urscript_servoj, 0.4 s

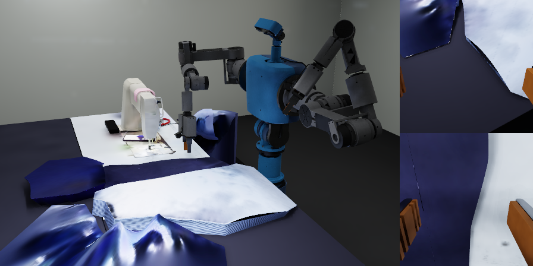R joints -4 70 -98 -96 -79 -100, 344 -131 52, 6 17 -98, -2 -98 -17, 48. L joints -83 4 -114 -123 129 -7, 228 493 401, 56 -8 -82, -51 -82 -27, 68. Camera 944 1677 822, -32 -88 -34, -94 34 0
servoj([-0.0770, 1.2257, -1.7073, -1.6722, -1.3745, -1.7479]) # right
rq_move(74) # right
servoj([-1.4570, 0.0693, -1.9891, -2.1459, 2.2570, -0.1264]) # left
rq_move(0) # left

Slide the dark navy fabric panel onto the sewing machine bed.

servoj([-0.1284, 1.2226, -1.7095, -1.7226, -1.3639, -1.7475]) # right
rq_move(105) # right
